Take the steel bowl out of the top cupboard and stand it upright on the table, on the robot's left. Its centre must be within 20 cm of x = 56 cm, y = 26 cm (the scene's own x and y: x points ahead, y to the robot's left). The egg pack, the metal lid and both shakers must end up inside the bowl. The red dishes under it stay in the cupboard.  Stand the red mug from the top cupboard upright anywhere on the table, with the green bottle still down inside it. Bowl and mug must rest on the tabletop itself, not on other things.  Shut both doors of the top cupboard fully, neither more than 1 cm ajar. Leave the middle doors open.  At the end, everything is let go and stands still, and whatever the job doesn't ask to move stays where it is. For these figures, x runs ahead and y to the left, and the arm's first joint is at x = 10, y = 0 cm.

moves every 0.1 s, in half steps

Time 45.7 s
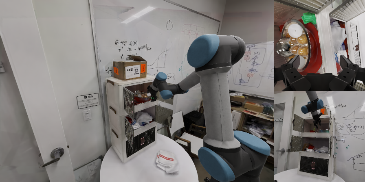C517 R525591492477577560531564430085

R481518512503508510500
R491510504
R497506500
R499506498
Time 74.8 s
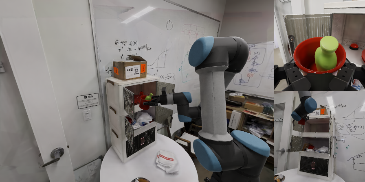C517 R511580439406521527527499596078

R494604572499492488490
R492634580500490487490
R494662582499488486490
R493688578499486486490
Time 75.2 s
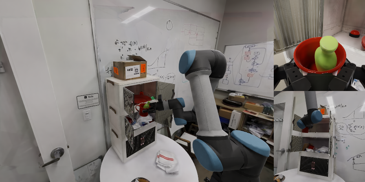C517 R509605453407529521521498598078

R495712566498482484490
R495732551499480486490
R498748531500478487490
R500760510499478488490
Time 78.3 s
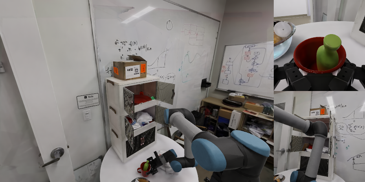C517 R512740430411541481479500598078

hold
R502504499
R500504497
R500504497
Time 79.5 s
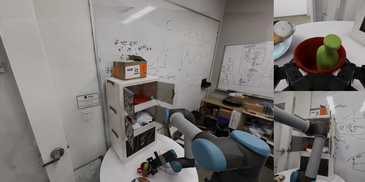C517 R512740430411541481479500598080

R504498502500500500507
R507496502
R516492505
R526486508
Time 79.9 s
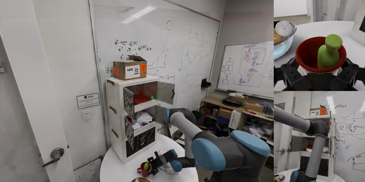C517 R514740430411541481479500598085

R530484510
R530484510
R522488509
R541466512500504500500
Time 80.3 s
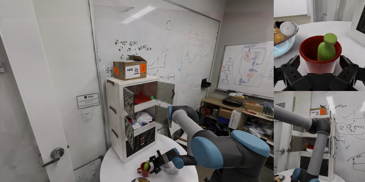C517 R519737431411541481479500598085

R564446515500508500500
R584418520500516500500
R586408521502518499500
R584400522502520499500
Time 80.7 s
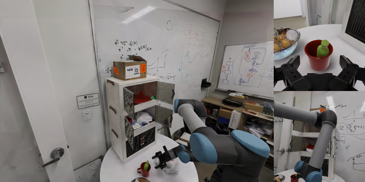C517 R533723434409541489488500599085

R583400525502518499500
R582400526502518499500
R580400528502518499500
R580400530500518497500
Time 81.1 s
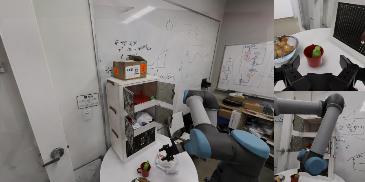C517 R547705439409542500500500600085

R579402533499516498500
R577400537500514497500
R577400540500512497500
R575400541499512496500
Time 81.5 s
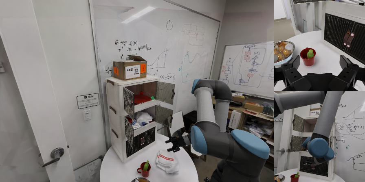C517 R561688445410543508508500600085

R575402544499512496500
R571402549501510494500
R568400551501508494500
R566400555501506494500
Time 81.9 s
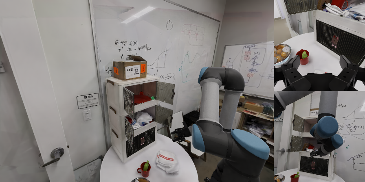C517 R574670454412546513514500599085

R565400557499506496500
R563402561501504494500
R559400563500504493500
R555402567500502493500
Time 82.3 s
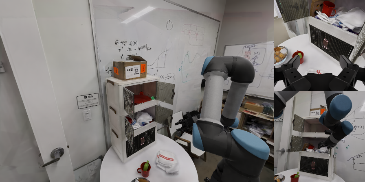C517 R585652465414549515517500599085

R551400572500502493500
R546402575500500493500
R542400576498498491500
R533402578497496490500
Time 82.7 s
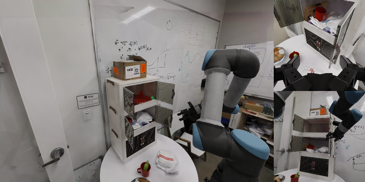C517 R593634478417554514516500599085

R527400580499496488500
R519400583499496488500
R515400584500494490500
R503400585499492488500
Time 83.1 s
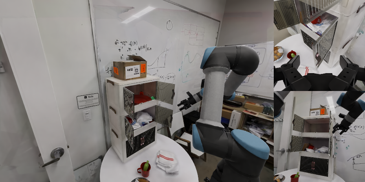C517 R597617493420559510513500599085

R496400582500492487500
R482400580500494487500
R477400580500494487500
R463400575499494488500
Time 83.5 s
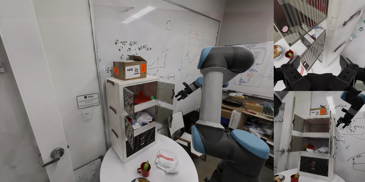C517 R594599508425566507509499600085

R457402569498496487500
R440404557497498490500
R433404550497502490500
R425406530500506493500
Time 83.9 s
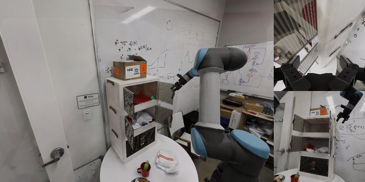C517 R583581519430571506508500600085

R423408517499512496500
R436422495500516500500
R451432484501518504500
R475460483502512503500
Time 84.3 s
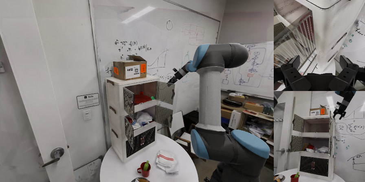C517 R573568518431571512518500598085

R488480494
R497496500
hold
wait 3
R491498492
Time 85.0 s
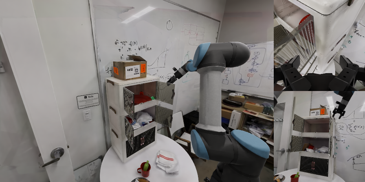C517 R572567518431571514519500598085

R484500482
R477500475
R483500480
R486498481500510500500
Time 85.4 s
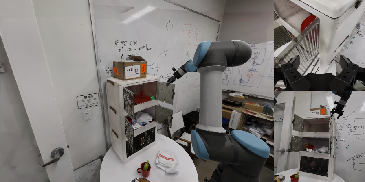C517 R568567514431571514519500598085

R486500478500520500500
R484500472500526500500
R490498480500518500500
R488498481500518500500
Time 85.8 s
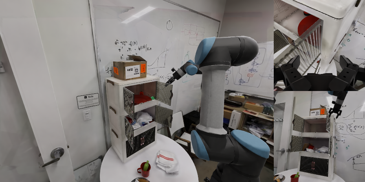C517 R566566510433571523532500595085

R483500480500522500500
R478500474500528500500
R487500482500520500500
R486500485498518501500
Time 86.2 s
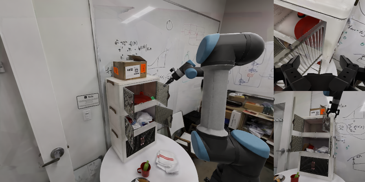C517 R563566507437570532545499589085

R482502486498522501500
R474502482500528500500
R472500483500530500500
R472500486500528500500
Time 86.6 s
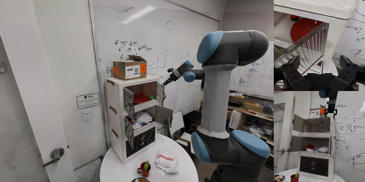C517 R559566504443570542559500581085

R473500487500528500500
R473502490499528498500
R471502491499530498500
R472502493500528500500
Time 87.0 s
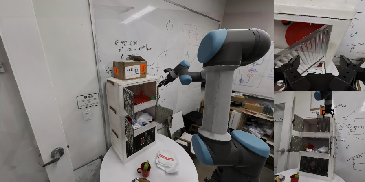C517 R554566502452571552573500568085

R471500494500528500500
R470500497500530500500
R470500500498528501500
R472502503500528500500
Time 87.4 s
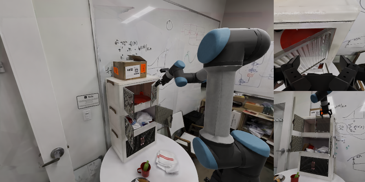C517 R548566502462570560584500554085

R473504507500530500500
R474504509500528500500
R476504511498528501500
R475504513498530501500
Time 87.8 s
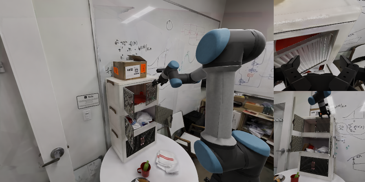C517 R544566503473571565592500538085

R476502515500528500500
R482502516500518500500
R486502515500508500500
R491504514
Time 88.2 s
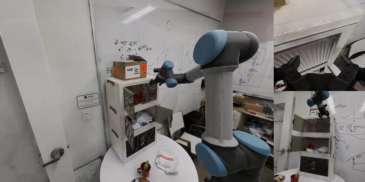C517 R540566505480570568596500528085

R494504512
R496504508
R498502507
R504482489
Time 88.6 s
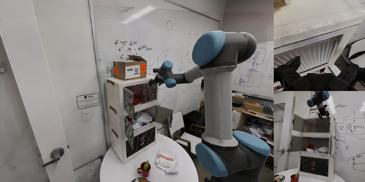C517 R540566506480571568596500528085

R511464474
R504436452500508500500
R493426440500516500500
R474414432500524500500
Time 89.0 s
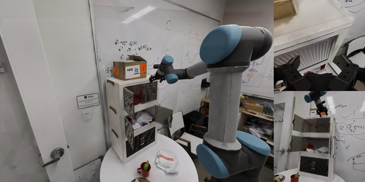C517 R539555497484571569598500522085

R466412431500528500500
R459408431500530500500
R459408431500532500500
R458410434502530499500
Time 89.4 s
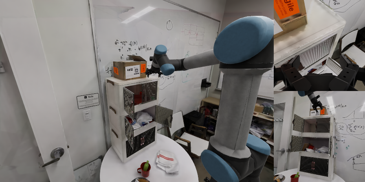C517 R532539485498571571600500503085

R459412435502530499500
R467426445500524500500
R474438455500522500500
R488466477500512500500
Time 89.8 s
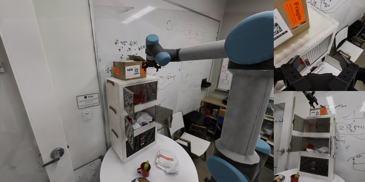C517 R526527475509571570599500488085

R496482491
hold
hold
R471512494
R395542469497498502500
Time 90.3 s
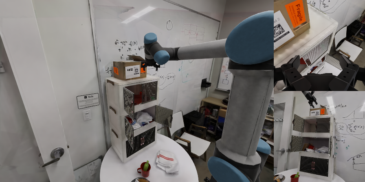C517 R523527473510571570599500487085

R300584425
R231616373496496501500
R314584404
R321586384500496497500
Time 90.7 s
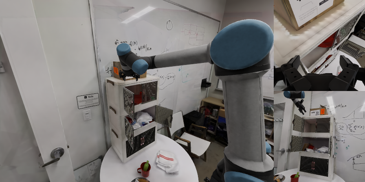C517 R485543456508572569599500489085

R339584373503496498500
R334586364
R425542433
R481512484
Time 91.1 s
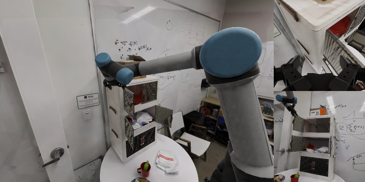C517 R463554438507571570600500490085

hold
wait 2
R501514502
R504526502
R505534504
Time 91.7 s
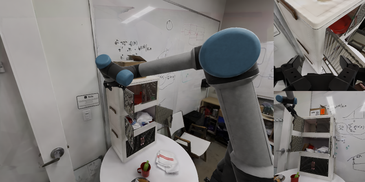C517 R463557438507571570600500490085

R505536504
R505536504
R506538501
R504532502
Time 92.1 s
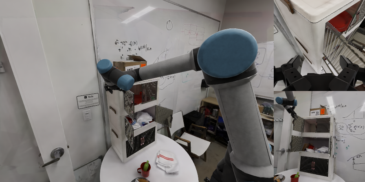C517 R464562438507571570600500490085

R512528506
R521522512
R528520514
R530510510500490500500
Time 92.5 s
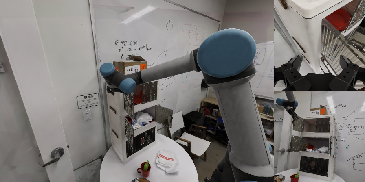C517 R467566440507571570600499491085

R530504507501480502500
R534498505501472502500
R524498505500482500500
R522496506500482500500
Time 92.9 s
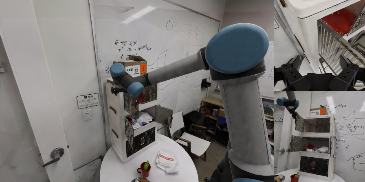C517 R472567441497571571600500504085

R523498510500480500500
R531498512500472500500
R520498507500482500500
R520498510500482500500
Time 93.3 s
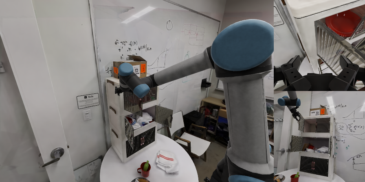C517 R476567443488571569598500517085

R521498514501480502500
R528498517500472500500
R523498518500472500500
R523498520500470500500
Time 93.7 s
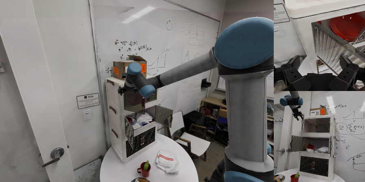C517 R479567446477571566594500533085

R521498522501472502500
R520498523501472502500
R518498524500472500500
R515498524500472500500
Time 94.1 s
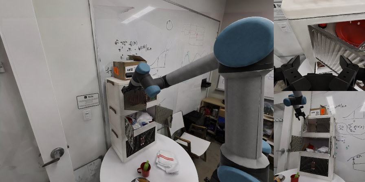C517 R483567451465571561587500550085

R513496525500472500500
R512498526500472500500
R511498524500474500500
R506498525500472500500
